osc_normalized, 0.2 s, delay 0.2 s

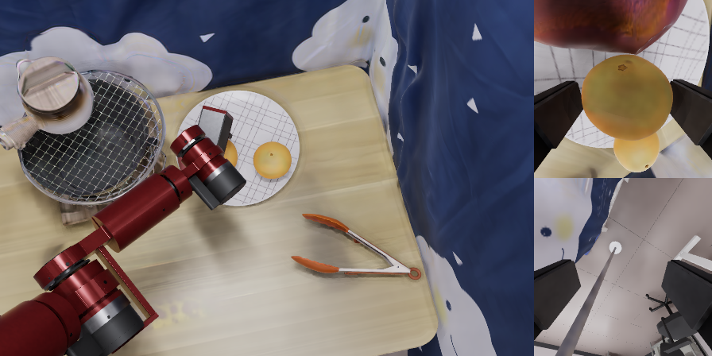R 289 -433 206, -1 0 -100, 61 -79 0, 78. L 542 105 52, 29 -12 -95, 90 -30 31, 78. Camera 48 39 1259, 35 -2 -94, -6 -100 0

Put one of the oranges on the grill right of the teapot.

[0.000, 0.000, 0.000, 0.000, 0.000, 0.000, -0.99, 0.005, -0.003, -0.015, 0.000, 0.000, 0.000, -1.00]
